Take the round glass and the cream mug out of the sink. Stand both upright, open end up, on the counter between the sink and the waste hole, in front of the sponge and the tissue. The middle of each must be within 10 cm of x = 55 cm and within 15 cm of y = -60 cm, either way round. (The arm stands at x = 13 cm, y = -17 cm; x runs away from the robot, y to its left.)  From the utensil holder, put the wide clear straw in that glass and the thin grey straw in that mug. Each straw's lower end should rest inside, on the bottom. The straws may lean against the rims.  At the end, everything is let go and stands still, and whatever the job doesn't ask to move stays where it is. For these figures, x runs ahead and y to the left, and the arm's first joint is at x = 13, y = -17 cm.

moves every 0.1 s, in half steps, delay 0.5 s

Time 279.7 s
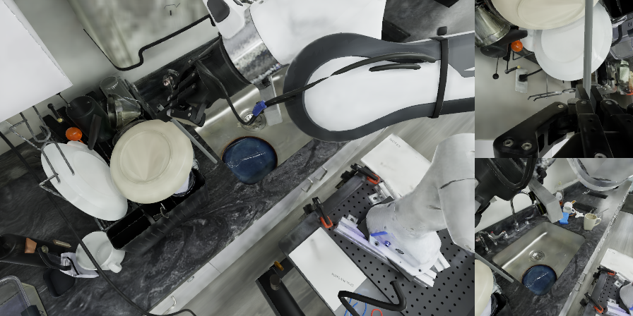C563 R471594325423564495504496400007e630546292

R652538616494530491493
R650540614494530491493
R648540615494530491493
R646538613492530491493
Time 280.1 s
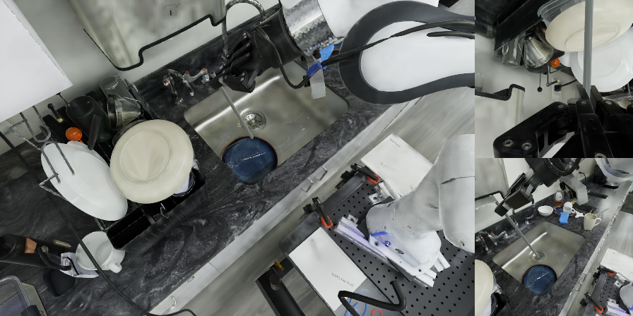C563 R492596345425566506490497401007e643549287

R645538611492530491493
R644538607492528491493
R644538605494526491493
R646538603494524491493
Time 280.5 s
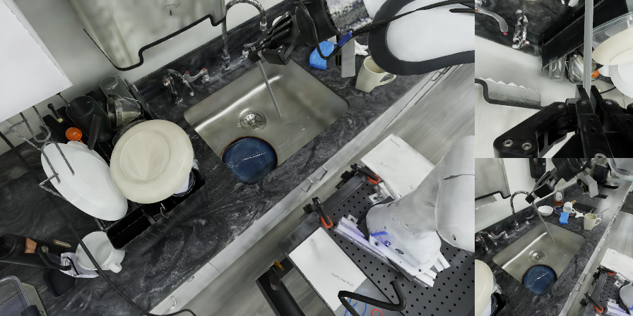C563 R512599366428567519473498404007e649552281

R645540601494522493493
R645540601494522493493
R645542601494520493493
R644540603494520491493
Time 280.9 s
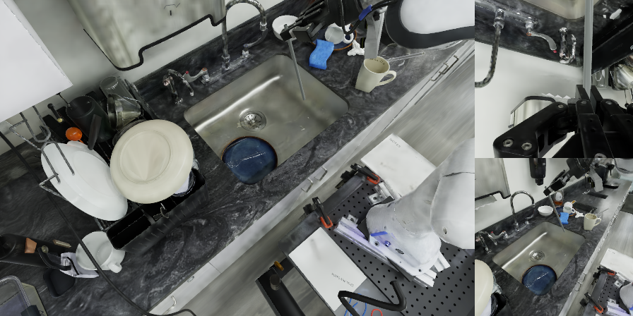C563 R531602387434569530457498410007e650553278

R642536606494520493493
R642536606494520493493
R642536608494518493493
R642536608494518493493
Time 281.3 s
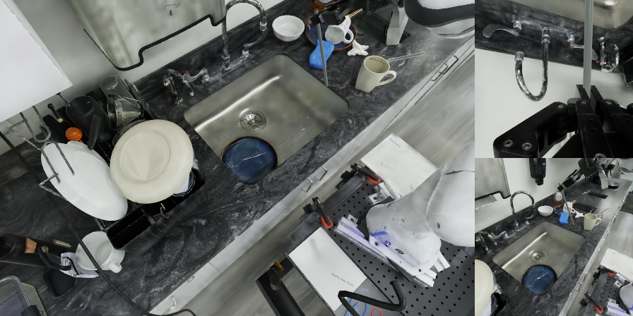C563 R553606404440570539445499416007e649552277

R638540607494516493493
R636544605494514493493
R615550593493510495493
R592552581493504497493
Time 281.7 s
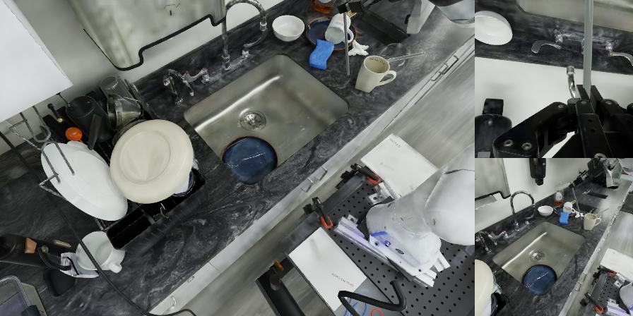C563 R575609421446570546435500424007e647551281

R561546561492500500493
R541540543492498502493
R517526523493496504493
R504516507495496503493
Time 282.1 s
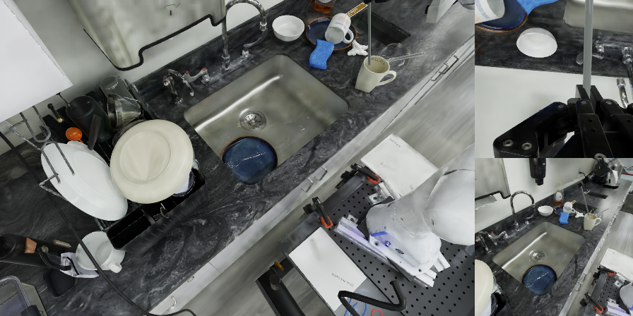C563 R597614437453572551428502431007e644549289

R495510497495494503493
R492508491493494506493
R494508489493496506493
R494510489493496506493
